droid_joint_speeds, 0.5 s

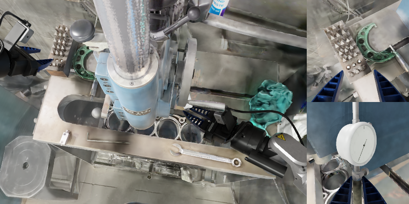R joints -45 -82 61 -109 -1 -24 -19, 413 -85 65, 38 89 -25, 90 -41 -10, 16. L joints 50 120 51 -86 -46 -48 -55, 494 391 146, 55 -30 -78, -47 -88 0, 50. Camera 164 -10 878, 31 5 -95, 16 -99 0

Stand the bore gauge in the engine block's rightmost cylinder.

[-0.01, -0.05, 0.07, -0.15, 0.11, 0.17, -0.04, 1.00, 0.00, 0.00, 0.00, 0.00, 0.00, 0.00, 0.00, 0.50]
